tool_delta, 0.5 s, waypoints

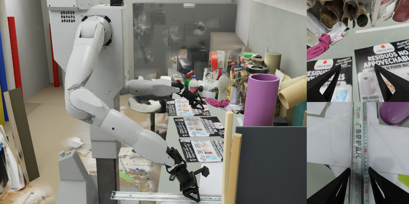R 186 863 1189, 53 85 -3, -4 -1 -100, 50. L 327 782 2077, 80 60 3, -8 15 -99, 89. Base. Head 0 52. Camera 878, 0 34 94, 100 0 0

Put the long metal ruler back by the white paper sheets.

R507494504501501500458 L500500500500500500500 B500500500
